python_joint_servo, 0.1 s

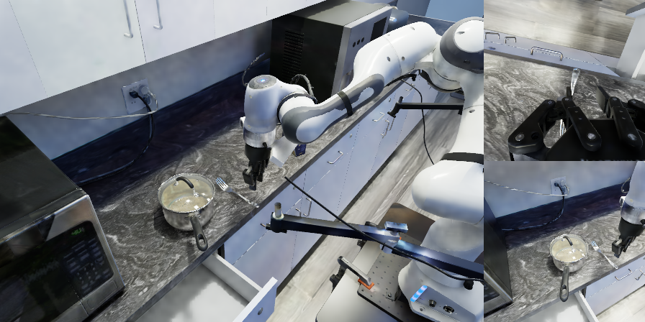R joints -69 45 86 -127 -56 118 36, 522 97 107, 2 -2 -100, -19 98 -2, 42. Camera 57 716 798, 51 -60 -62, -76 -65 0
arm.servo_j([-1.209, 0.789, 1.504, -2.220, -0.986, 2.067, 0.635])
arm.gripper.move(0.042)

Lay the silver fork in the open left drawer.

arm.servo_j([-0.990, 0.845, 1.326, -1.972, -0.955, 2.029, 0.700])
